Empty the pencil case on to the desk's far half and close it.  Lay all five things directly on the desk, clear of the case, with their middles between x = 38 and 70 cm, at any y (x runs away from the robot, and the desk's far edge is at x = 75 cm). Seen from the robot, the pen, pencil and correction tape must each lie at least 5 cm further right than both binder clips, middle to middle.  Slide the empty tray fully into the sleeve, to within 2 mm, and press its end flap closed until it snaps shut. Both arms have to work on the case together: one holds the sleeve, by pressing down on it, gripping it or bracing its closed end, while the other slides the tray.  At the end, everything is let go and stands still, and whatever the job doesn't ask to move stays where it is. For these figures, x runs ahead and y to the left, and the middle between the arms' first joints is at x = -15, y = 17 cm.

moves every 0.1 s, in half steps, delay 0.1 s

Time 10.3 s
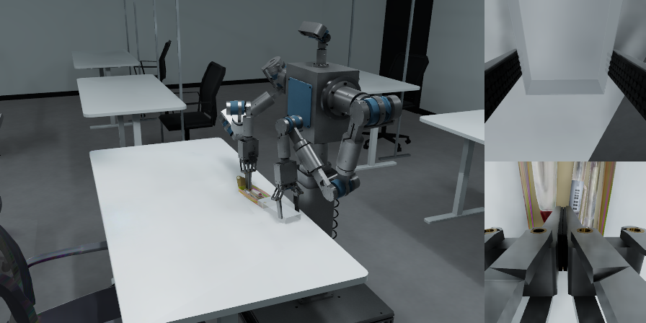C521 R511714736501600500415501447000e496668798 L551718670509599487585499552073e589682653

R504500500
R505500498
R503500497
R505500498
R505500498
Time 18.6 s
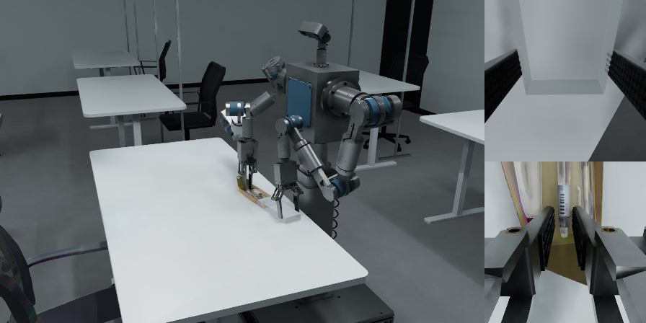C521 R510716735501600500409501458016e497668798 L551718670509599487585499552073e589682653

R500504500
R500504500
R500504500
R500504500
R502504501500502500500
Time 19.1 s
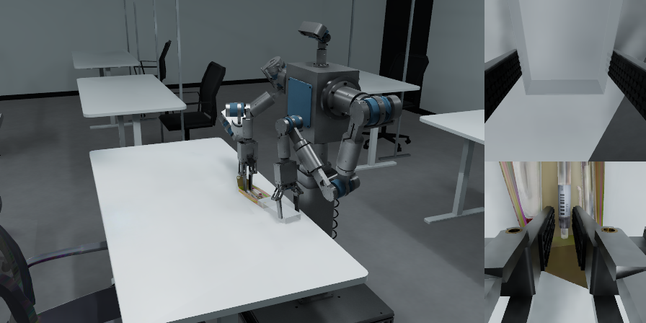C521 R510717735501600500409501459016e497668798 L551718670509599487585499552073e589682653

R502504501500504500500
R502504501
R502504501
R500506500
R500504500
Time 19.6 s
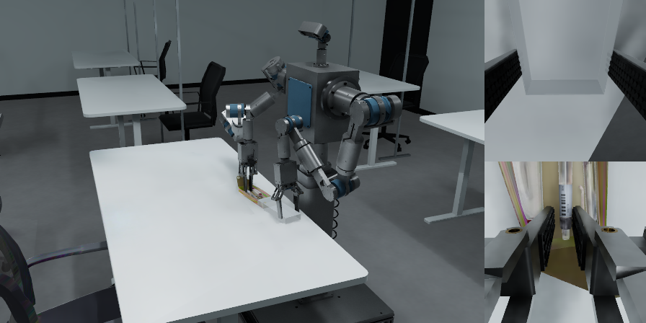C521 R511718735501600500408501460016e497669799 L551718670509599487585499552073e589682653

R500504500
R500504500
R498504499
hold
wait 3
R500502500500500500483
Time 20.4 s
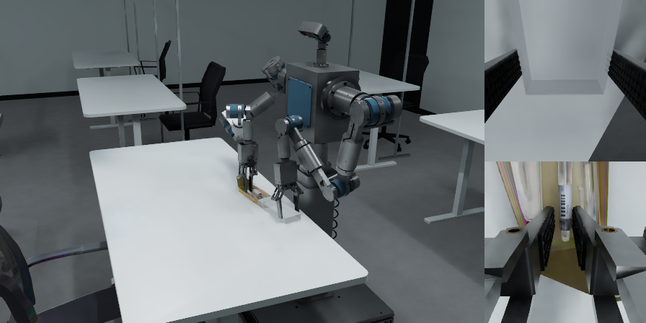C521 R511718735501600500408501460016e498669799 L551718670509599487585499552073e589682653

R500502500500500500483
R500502500500500500492
R500500500500500500493
R500500500500500500494
R500500500500500500494
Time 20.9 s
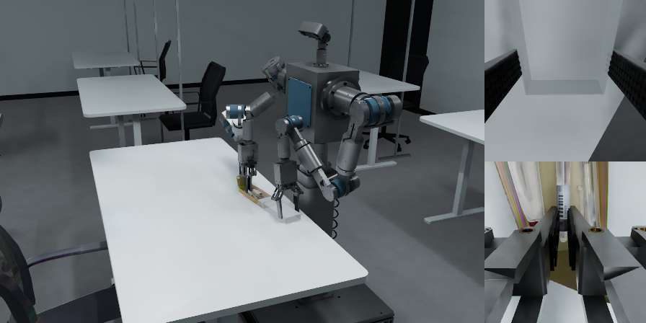C521 R510718735501600500408501461006e498669799 L551718670509599487585499552073e589682653

R501498498
R501496496500504500492
R499494497500504500491
R498492499500504500491
R498490499500504500491
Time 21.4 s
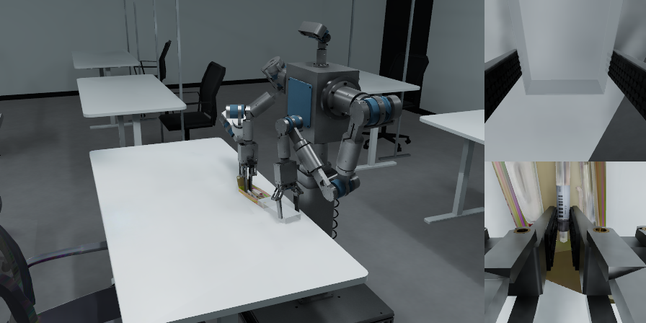C521 R510718735501600500407501463010e498669798 L551718670509599487585499552073e589682653

R499488497
R501486498500504500491
R500484500
R500478500
R500472500
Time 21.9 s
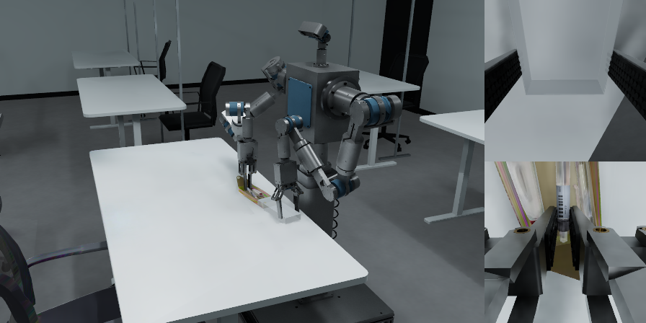C521 R510714735501600501406501466010e497668796 L551718670509599487585499552073e589682653

R501480498
R495484492
R489482485
R490484488
R490486488
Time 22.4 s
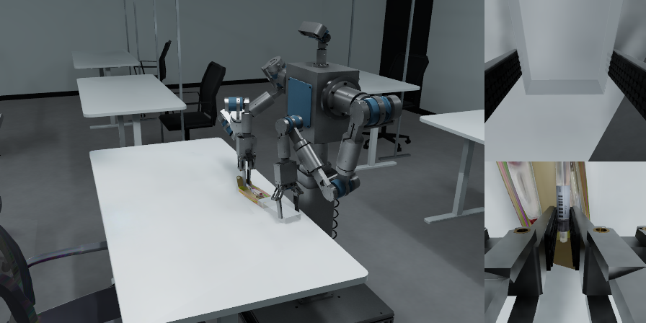C521 R508709733501600500406501466011e495665792 L551718670509599487585499552073e589682653

R489484485
R487480482
R487480482
R485480482
R485480482
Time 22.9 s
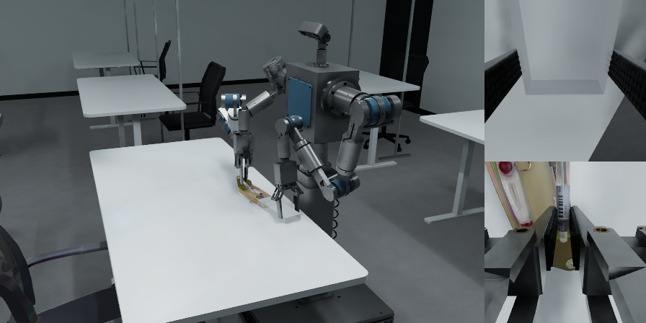C521 R505704728501600500406501466011e493662787 L551718670509599487585499552073e589682653

R490486486
R492486488
R489482485
R487480482
R493488489
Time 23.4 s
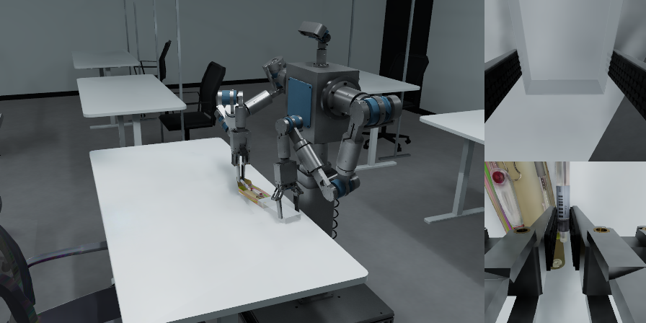C521 R502700725501600500406501466011e491659784 L551718670509599487585499552073e589682653

R497496497
hold
hold
R480504503500512500490e496500509
R422516514499540497490e484500537
R347530539498572495490e471498572
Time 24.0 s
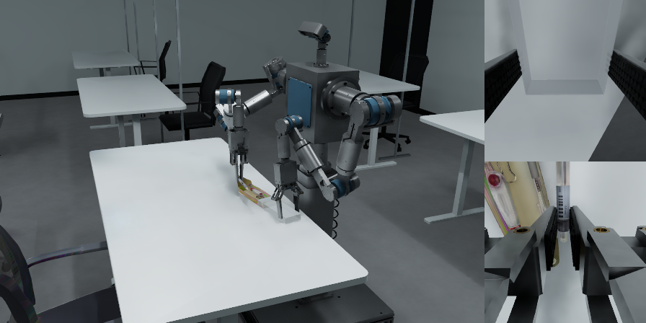C521 R490702727502600500401502485011e488657791 L551718670509599487585499552073e589682653

R283542583500598496490e466494601
R250548637501612496490e467488616
R252548687502612501490e475484623
R289544715505602504490e484482616
R347532701506580502490e493482593
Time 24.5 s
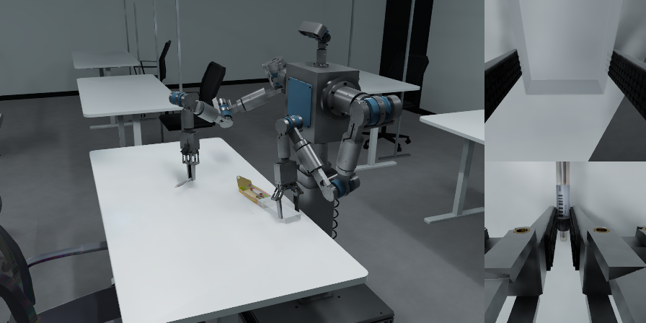C521 R435713764502600499426502567011e483655812 L551718670509599487585499552073e589682653

R413518634504548501490e497486559
R469506555502518501490e500494523
R495500509
hold
hold
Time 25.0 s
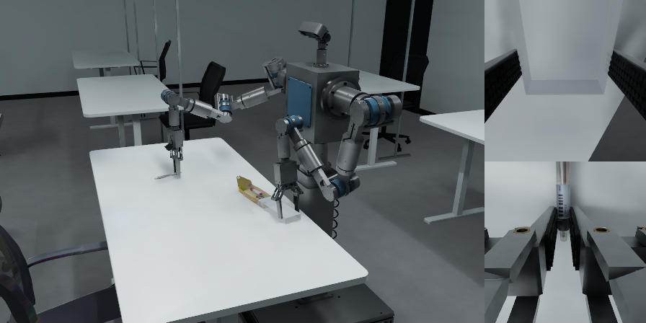C521 R424715781501600500442501581011e482653823 L551718670509599487585499552073e589682653

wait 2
R500504500
R500506500
R500512500
R500516500
R502514501
R500510500e510512491
